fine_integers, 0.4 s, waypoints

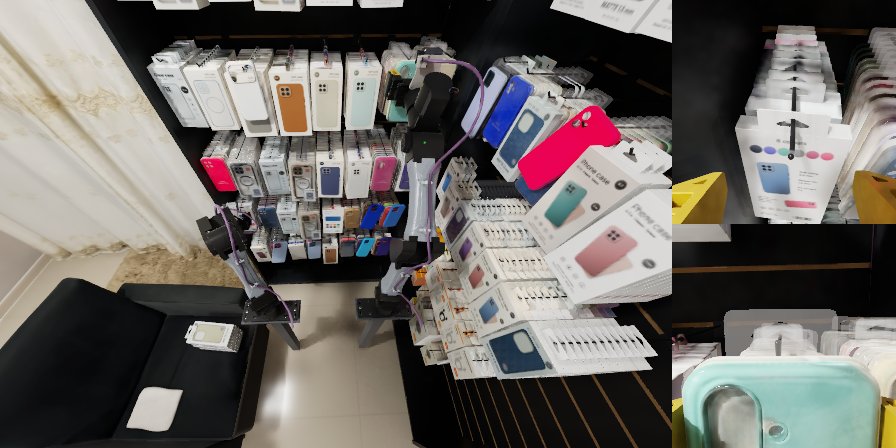R 414 -233 951, 96 -1 27, -1 -100 -1, 80. L 415 401 384, 95 11 -30, 12 -99 2, 60. Camera -256 -7 1181, 61 -3 -80, -4 -100 2
41437,-23326,95147,18989,-197,25020,7966,41460,40141,38448,-24839,-1739,-18209,5999

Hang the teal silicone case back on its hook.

41932,-23164,95356,18808,-71,25282,6946,42736,40765,38954,-24392,-1736,-18378,6070
